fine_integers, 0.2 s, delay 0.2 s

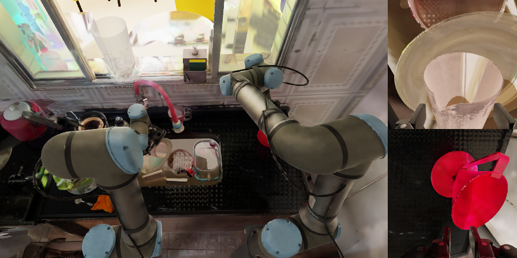R 507 -371 280, -35 -34 -87, 14 -94 31, 29. L 481 194 100, -4 -8 -100, -88 47 0, 88. Camera -115 -31 1179, 55 1 -84, -2 -100 -2
50695,-37068,27958,27518,1199,-5301,2852,48089,19387,10036,15747,-26256,714,8760

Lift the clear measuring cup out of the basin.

50695,-37070,27962,27524,1186,-5313,2802,47965,19273,9408,15732,-26264,680,8760
